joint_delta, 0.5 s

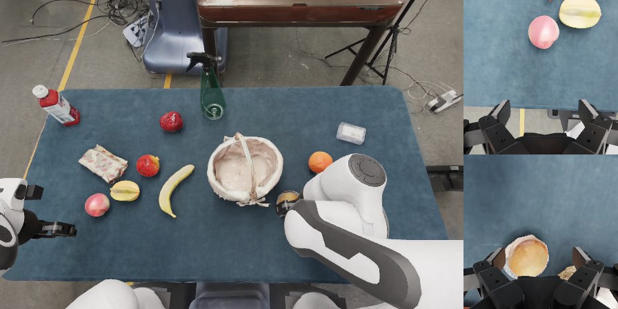R joints 31 -23 -32 -175 0 153 130, 285 -191 97, -4 20 -98, -14 97 20, 85. L joints 45 -50 -5 -174 -5 124 -4, 198 423 203, -1 0 -100, 6 -100 0, 85. Camera 138 -35 852, 39 4 -92, 2 -100 -3

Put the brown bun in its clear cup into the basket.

R563585436537568556431501
